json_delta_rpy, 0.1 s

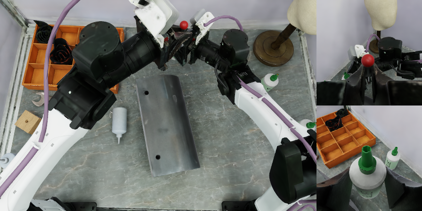R 509 -51 234, 60 79 -12, 80 -60 -3, 49. L 401 -52 444, 58 -82 -1, -82 -58 -3, 9. Camera 116 2 866, 29 0 -96, -1 -100 0

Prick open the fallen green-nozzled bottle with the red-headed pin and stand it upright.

{"right": {"position": {"x": 9.3, "y": 2.0, "z": -8.1}, "rotation": {"roll": 0.1, "pitch": -0.2, "yaw": 0.0}, "grip": 0.09}, "left": {"grip": 0.00}}
